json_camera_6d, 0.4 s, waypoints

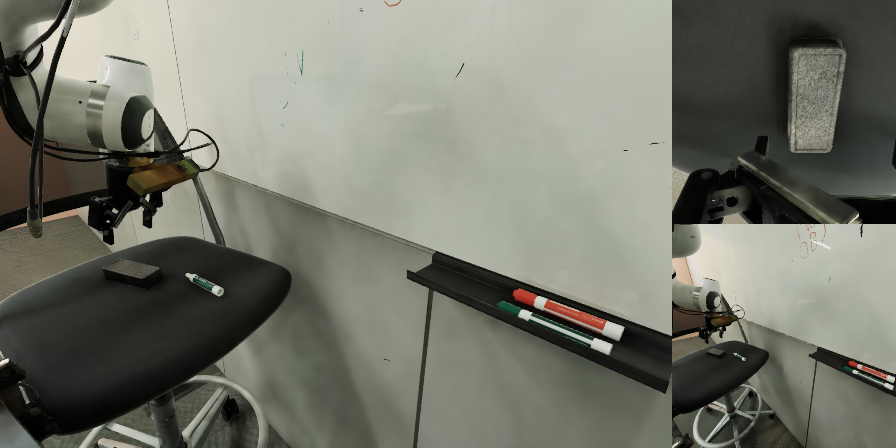R -432 23 777, -24 86 46, -39 35 -85, 89. Camera 301, -1 -93 -38
{"arm": {"position": [-0.432, 0.023, 0.777], "rotation": [0.891, 0.380, -0.249, -0.386, 0.346, -0.855], "gripper": 0.089}}

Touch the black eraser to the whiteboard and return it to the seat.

{"arm": {"position": [-0.445, 0.102, 0.814], "rotation": [0.894, 0.376, -0.246, -0.382, 0.349, -0.856], "gripper": 0.089}}
